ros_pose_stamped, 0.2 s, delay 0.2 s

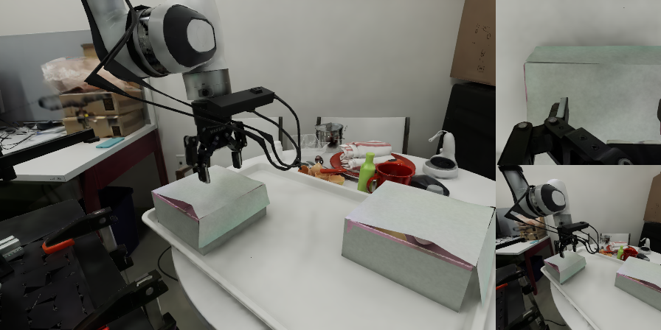R 439 65 145, 2 -7 -100, -100 -9 -1, 82. Camera 142 -382 390, 59 71 -39, 75 -66 -6
pose: {position: {x: 0.4393, y: 0.0648, z: 0.1449}, orientation: {x: 0.736, y: -0.676, z: 0.032, w: 0.020}}
gripper: {position: 0.0824}

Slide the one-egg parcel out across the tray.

pose: {position: {x: 0.4168, y: 0.1199, z: 0.1475}, orientation: {x: 0.733, y: -0.680, z: 0.019, w: 0.022}}
gripper: {position: 0.0827}
